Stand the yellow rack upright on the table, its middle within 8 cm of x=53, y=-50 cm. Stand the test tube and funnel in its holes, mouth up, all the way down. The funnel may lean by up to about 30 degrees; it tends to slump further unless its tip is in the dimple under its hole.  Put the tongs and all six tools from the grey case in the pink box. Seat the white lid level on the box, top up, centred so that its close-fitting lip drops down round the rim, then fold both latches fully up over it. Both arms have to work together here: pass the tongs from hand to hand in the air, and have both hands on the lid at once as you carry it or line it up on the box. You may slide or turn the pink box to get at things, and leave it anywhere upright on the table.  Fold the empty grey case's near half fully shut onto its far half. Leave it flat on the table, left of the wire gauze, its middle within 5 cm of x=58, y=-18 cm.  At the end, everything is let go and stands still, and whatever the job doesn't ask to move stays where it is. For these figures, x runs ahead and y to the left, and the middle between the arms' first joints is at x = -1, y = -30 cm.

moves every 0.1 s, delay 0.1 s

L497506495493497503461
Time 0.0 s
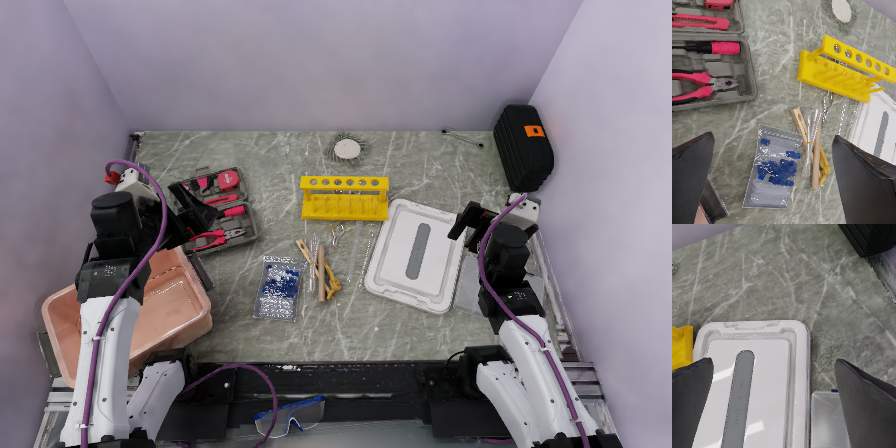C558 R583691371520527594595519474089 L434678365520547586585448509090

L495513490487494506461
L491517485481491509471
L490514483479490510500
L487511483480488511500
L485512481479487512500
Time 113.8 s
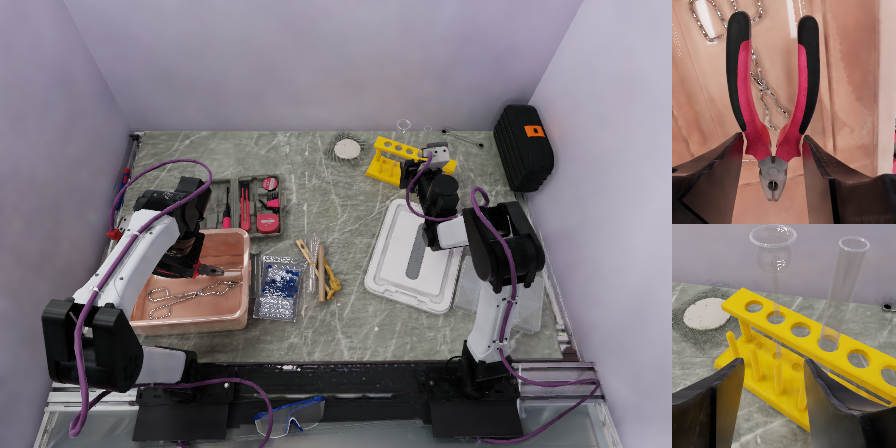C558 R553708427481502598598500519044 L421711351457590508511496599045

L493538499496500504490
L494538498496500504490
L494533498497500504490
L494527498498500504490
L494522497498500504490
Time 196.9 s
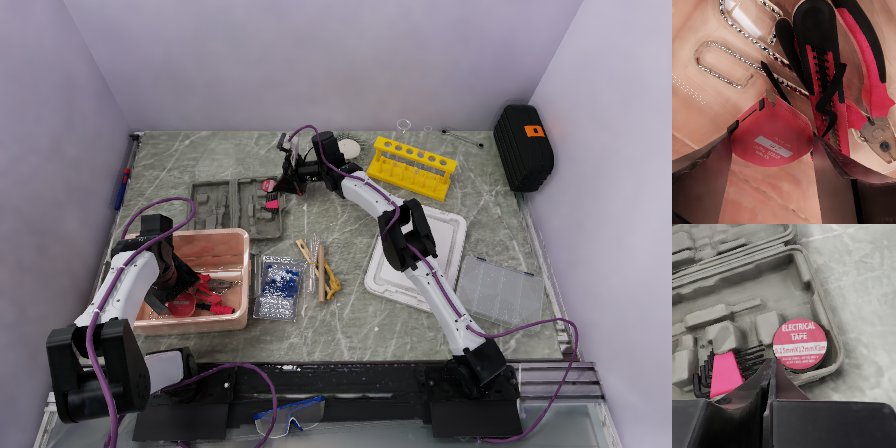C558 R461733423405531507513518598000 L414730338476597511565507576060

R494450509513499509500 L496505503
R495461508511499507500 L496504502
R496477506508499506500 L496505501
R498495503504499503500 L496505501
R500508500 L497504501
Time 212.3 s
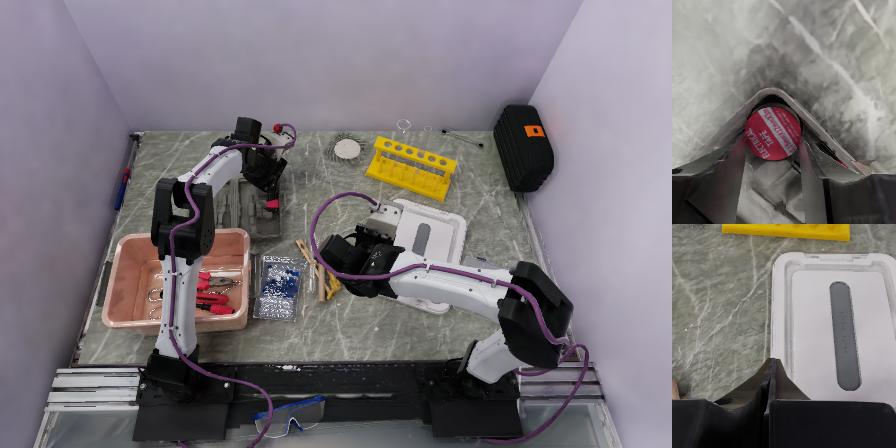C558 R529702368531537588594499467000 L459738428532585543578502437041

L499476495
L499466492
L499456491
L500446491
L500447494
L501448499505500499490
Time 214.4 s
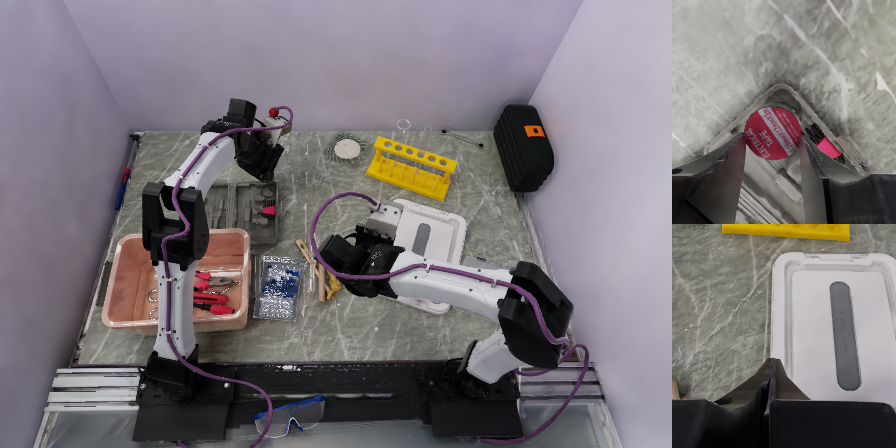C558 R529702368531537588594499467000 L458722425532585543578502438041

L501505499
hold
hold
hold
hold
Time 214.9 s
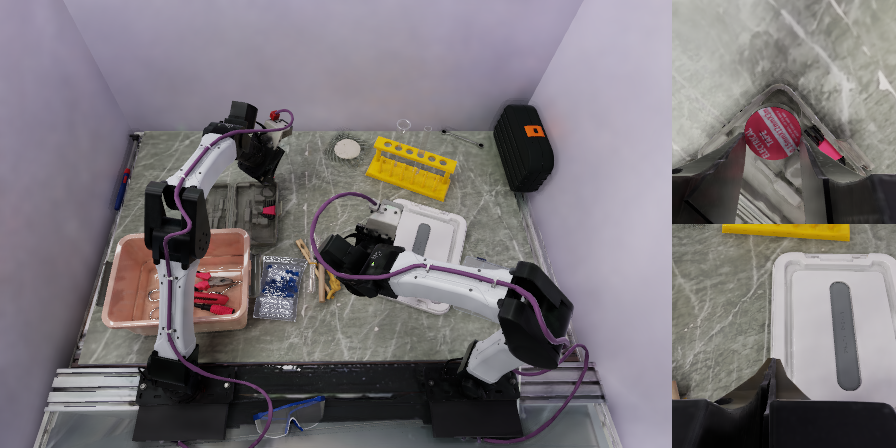C558 R529702368531537588594499467000 L458725425532586541578501437041

hold
hold
L500497501
L500497501
L500497501
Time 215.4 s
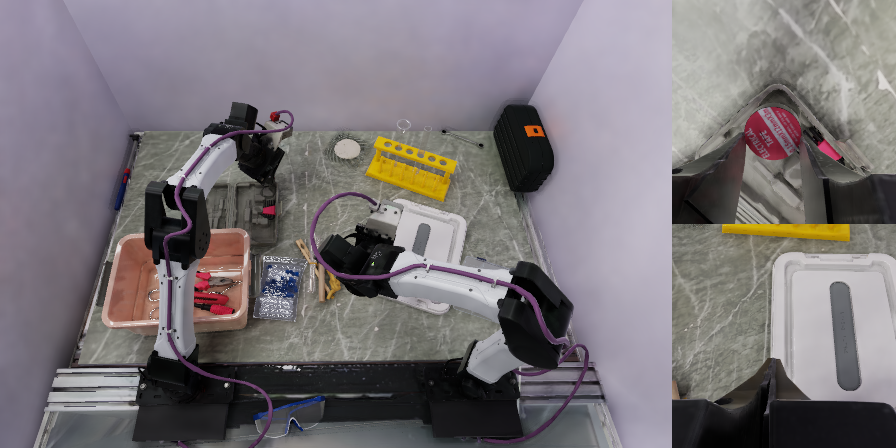C558 R529702368531537588594499467000 L458725425532586540578500437041

L500497500
L499497500
L493481485501501501490
L485465470501502501490
L481448457501504501490
L478430454503505500490
L478427452503505499490
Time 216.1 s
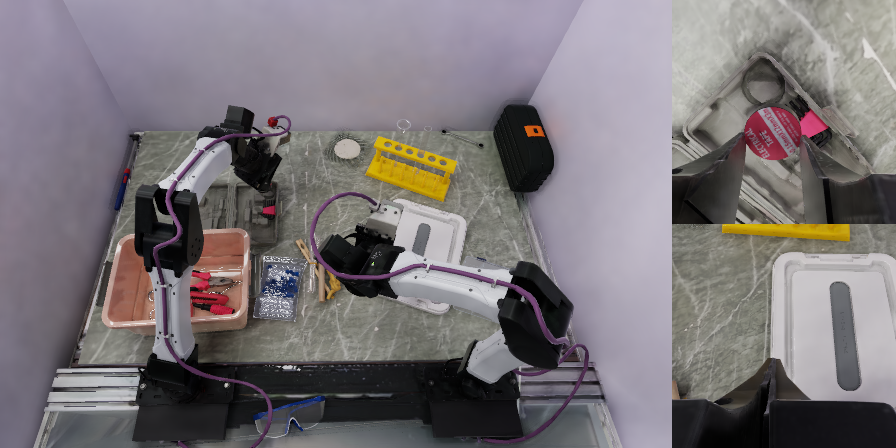C558 R529702368531537588594499467000 L457723417532587537576499436041

L474439446500505500490
L475460444497504501490
L477476445495504501490
L480484447494504501490
L484490462495503501490
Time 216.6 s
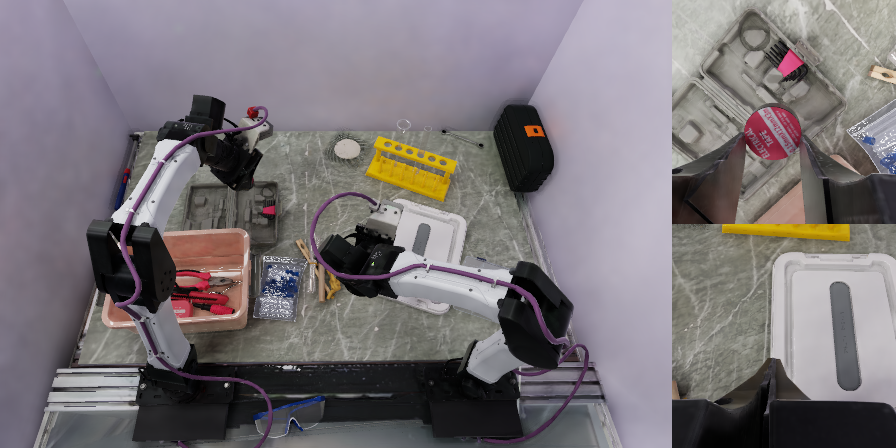C558 R529702368531537588594499467000 L450697399536584541572503431041

L485492462496502501490
L485494459496502501490
L483496450496502500490
L485494461497502500490
L485495461
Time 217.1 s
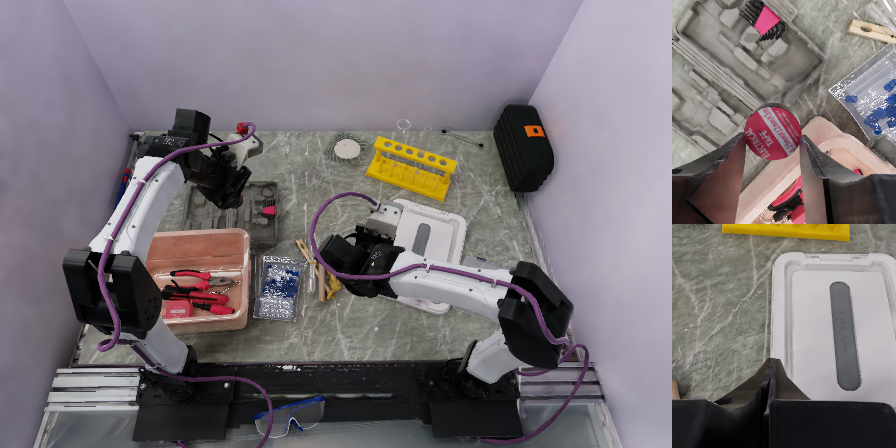C558 R529702368531537588594499467000 L446694385537585538569502428041

L486499460498502500490
L485506452496502500490
L487503462497502500490
L488501463498502500490
L488503461497503500490
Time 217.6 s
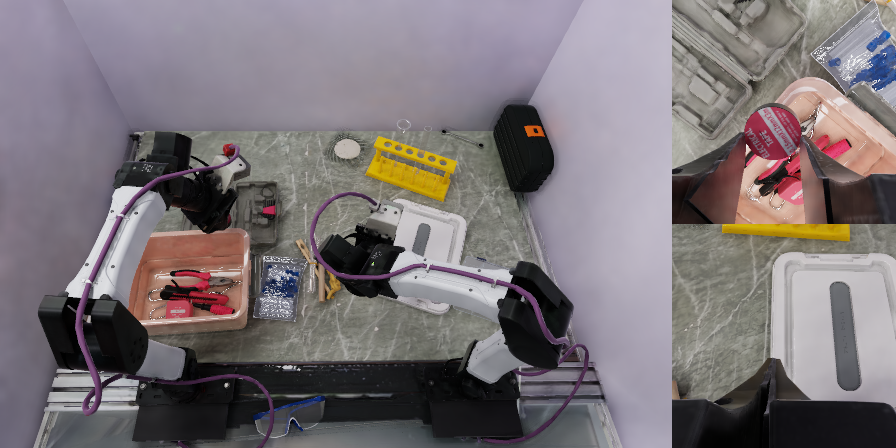C558 R529702368531537588594499467000 L442693371538584538568503426041

L486508452496502500490
L488505461496502500490
L491515467496502500490
L492527471496502500490
L492536472494502500490
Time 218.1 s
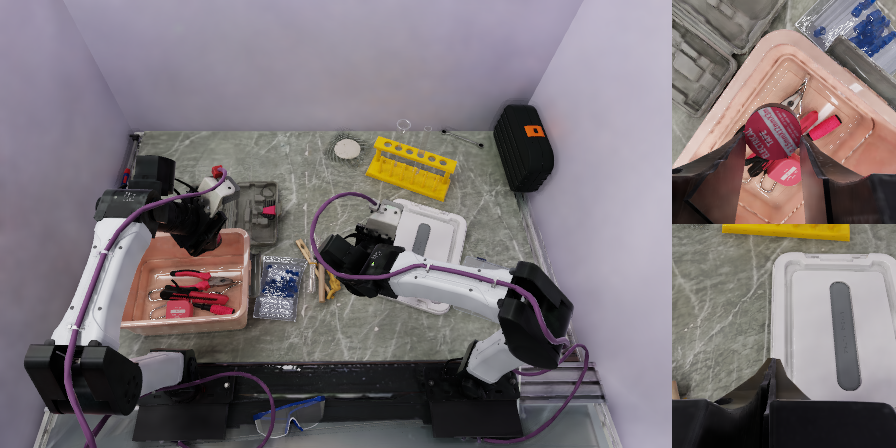C558 R529702368531537588594499467000 L438694358539584538566504425041

L493539483497501500490
L496537496
L498536503
L498539506
L498536509503499499490
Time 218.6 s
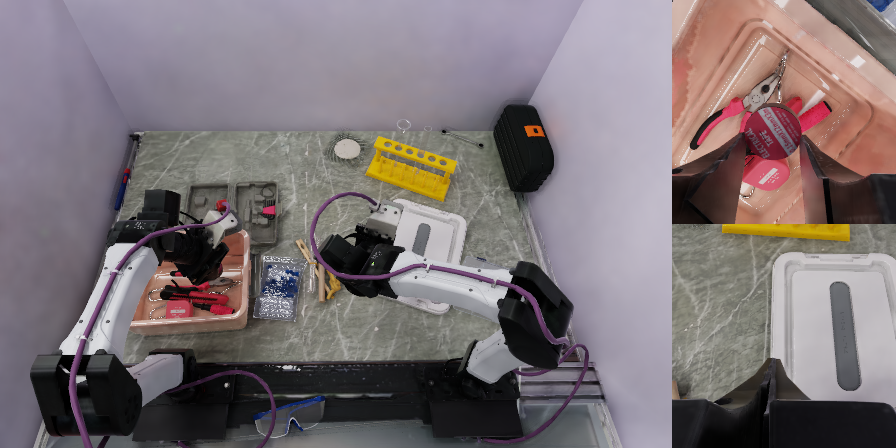C558 R529702368531537588594499467000 L437711350539586532564500423041

L498536509503499499490
L498532508
L498526509
L497522509
L497518507
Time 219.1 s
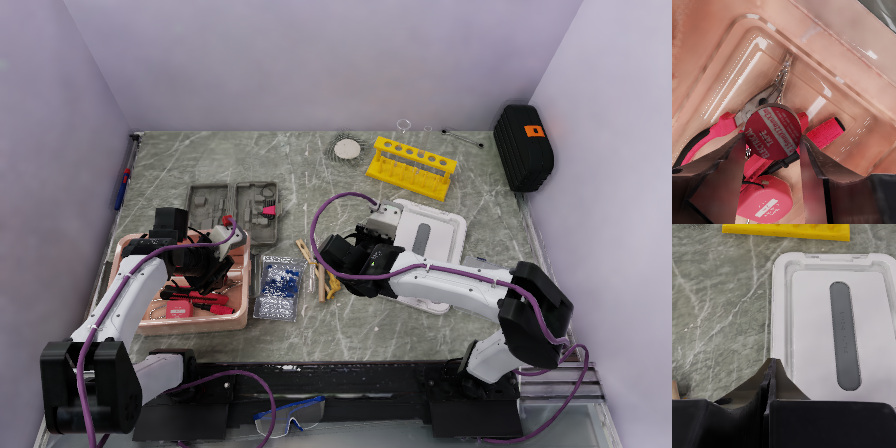C558 R529702368531537588594499467000 L437724351539586534564501423041

L497515505
L498513503
L498513502
L498513501
L498513501
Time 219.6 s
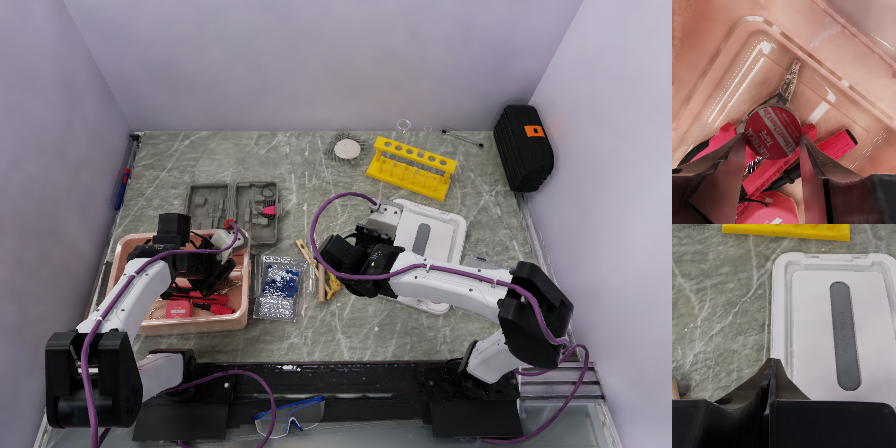C558 R529702368531537588594499467000 L437728352539585536564503423041

L498513501
L498510500
L498508500
L498505499
L498504499
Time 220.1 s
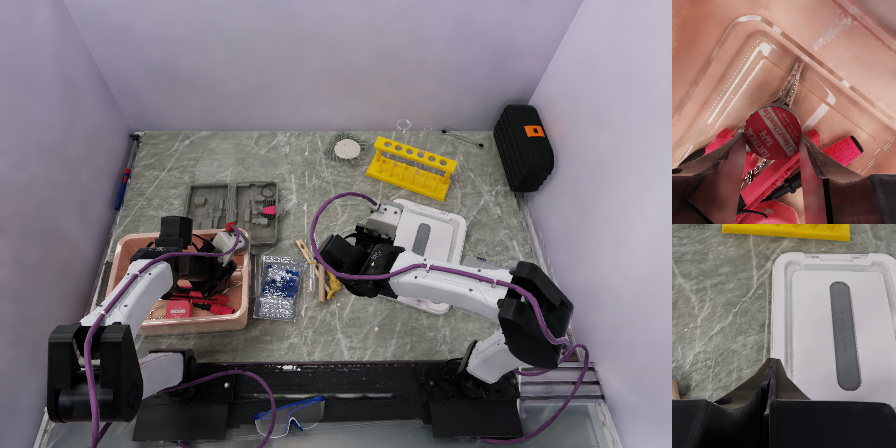C558 R529702368531537588594499467000 L437731353539585536564503423041

L498505498497499499490
L498505497497499499490
L498504498497499499490
L499502498
hold
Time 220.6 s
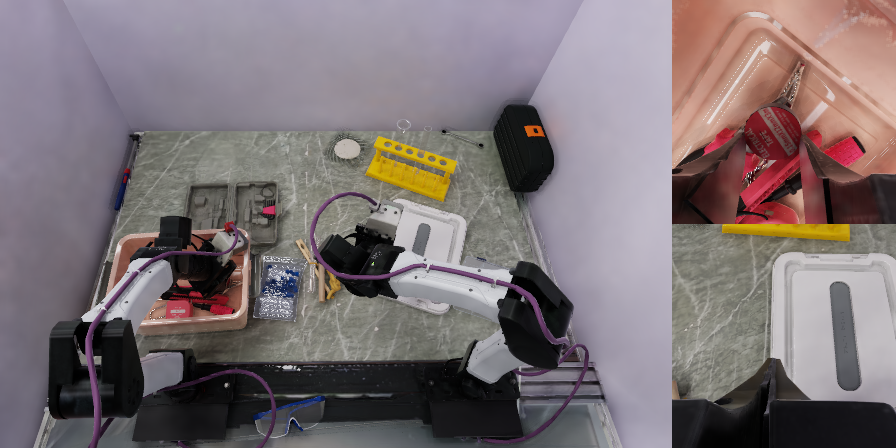C558 R529702368531537588594499467000 L437732353539585535565502424041

hold
hold
L500500499499500500514
L500500499499500500513
L500500499499500500513
hold
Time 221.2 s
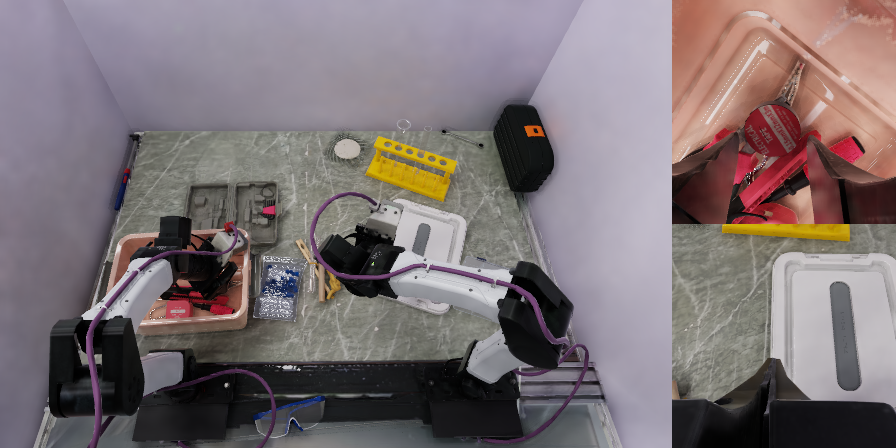C558 R529702368531537588594499467000 L437732352539585535565501424052

hold
hold
hold
L500483501
L500467501
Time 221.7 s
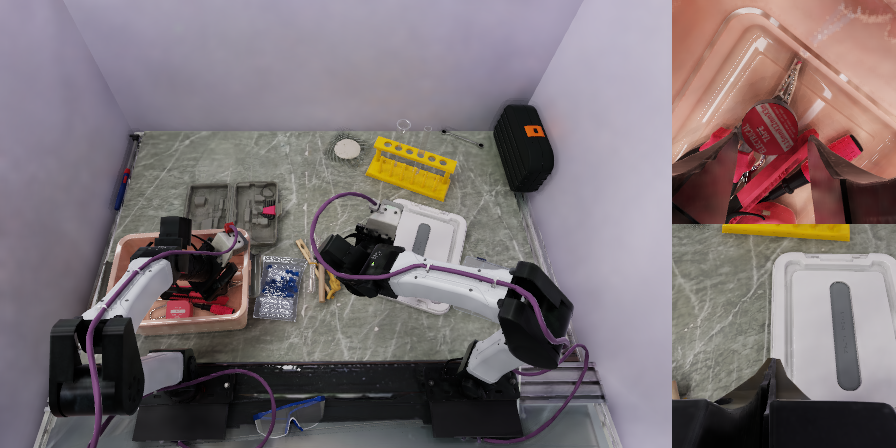C558 R529702368531537588594499467000 L437732352539585534565500424053

L500445503
L500429505503500500500
L500424500
L501427493
L507440502497504501500
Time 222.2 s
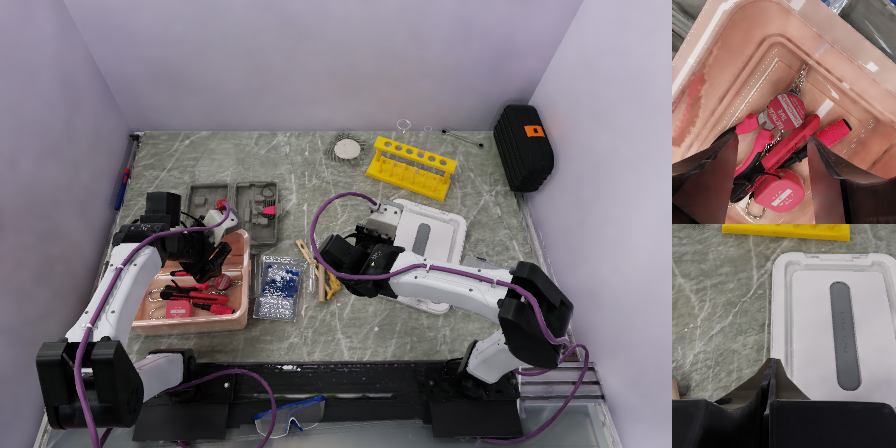C558 R529702368531537588594499467000 L436711355539584537565503424053

L513450515496509501500
L517471528496512502500
L519487534496514502500
L519495535498514502500
L519494538500514502500
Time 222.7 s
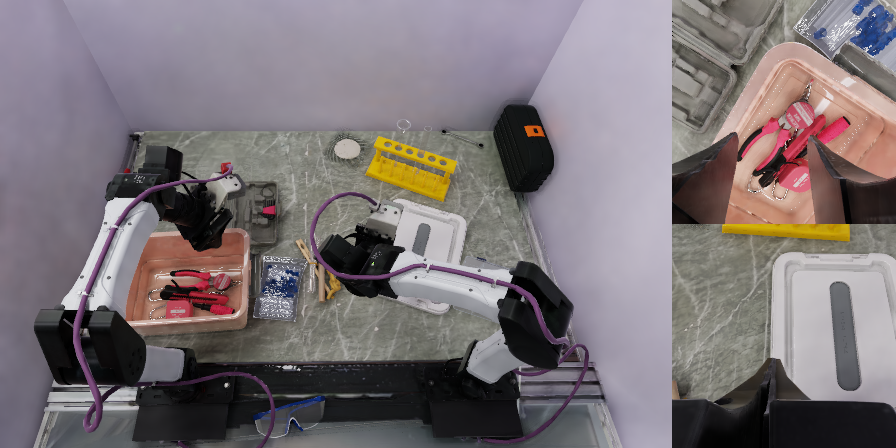C558 R529702368531537588594499467000 L440697365541586530557501418053

L521492542502514501500
L521493542503515501500
L522498541503515501500
L523503539503515501500
L524506538502515501500
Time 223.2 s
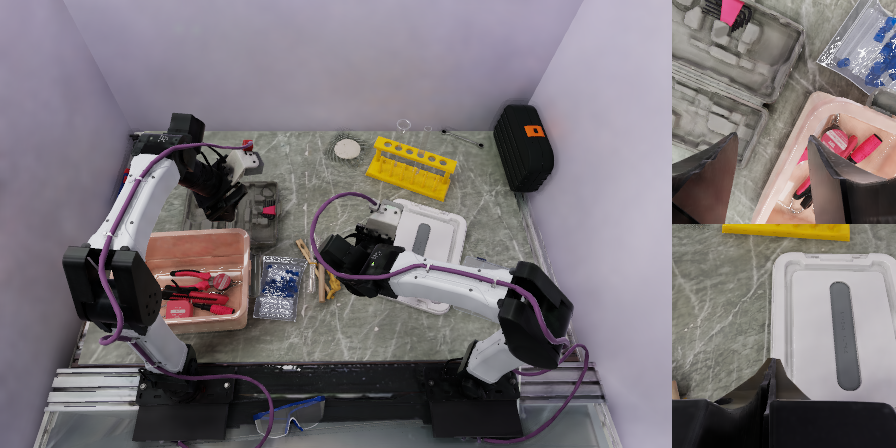C558 R529702368531537588594499467000 L446697382544587523544501410053

L524512535502515501500
L524516534502515501500
L524520531502514501500
L524524528503514501500
L524527527503513501500
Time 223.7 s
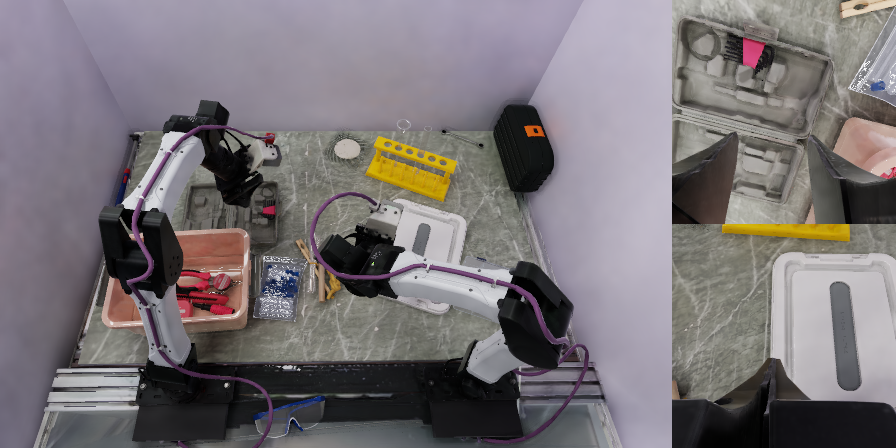C558 R529702368531537588594499467000 L453706396546588515529501404053

L524528526504513500500
L524527528505512500500
L523524527506511499500
L521519524506509499500
L519513521506508499500
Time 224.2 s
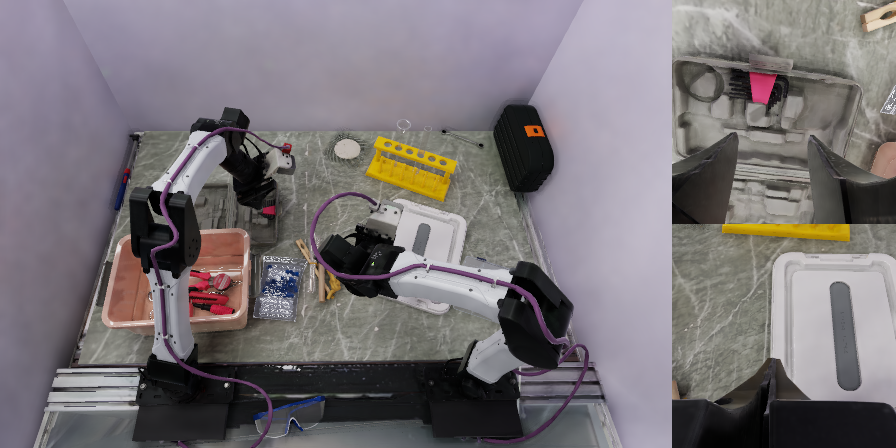C558 R529702368531537588594499467000 L458720403546589507517499402053

L516507518506507499500
L514505514505505499500
L512505510505504499500
L511505507504503499500
L511506506504503499500
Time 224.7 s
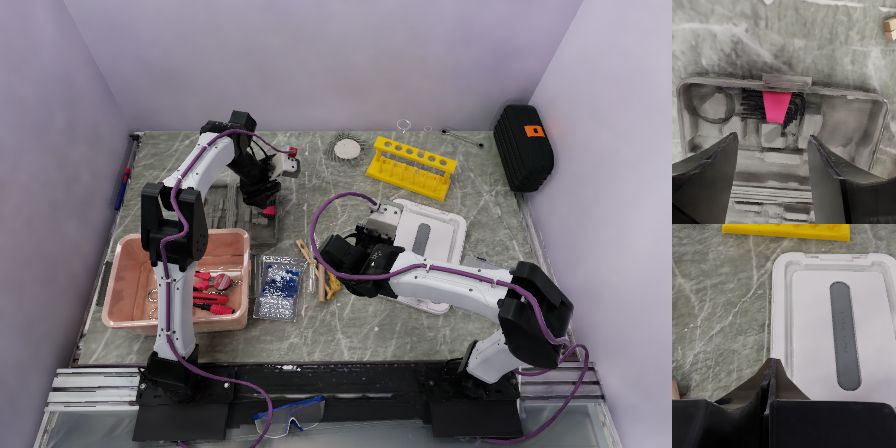C558 R529702368531537588594499467000 L460725407546589507513501401053

L511509504503503499500
L510512501
L510515499
L509513498
L510510499
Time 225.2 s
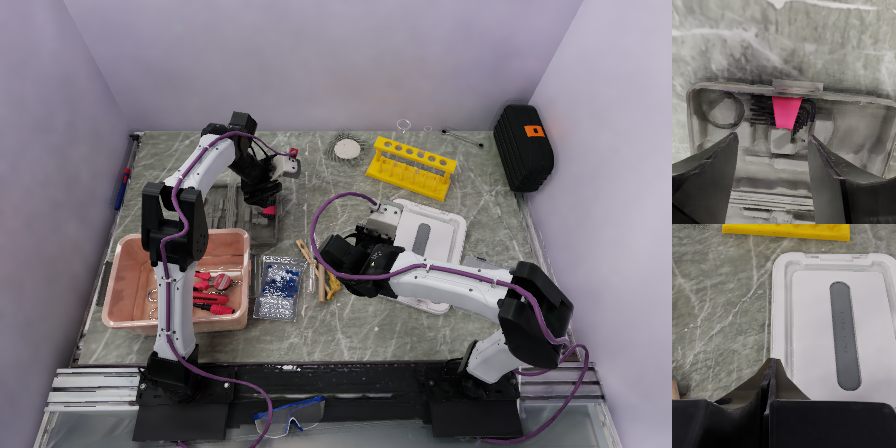C558 R529702368531537588594499467000 L460727409547588509512504401053

L510507499
L509506498
L509505498
L509505497
L508505497
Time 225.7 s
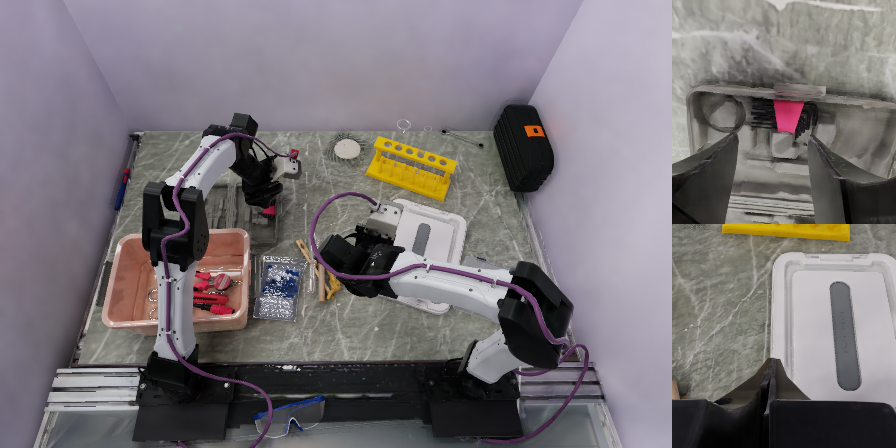C558 R529702368531537588594499467000 L461728409547588510511505401053

L505504498
L502502499
hold
hold
hold
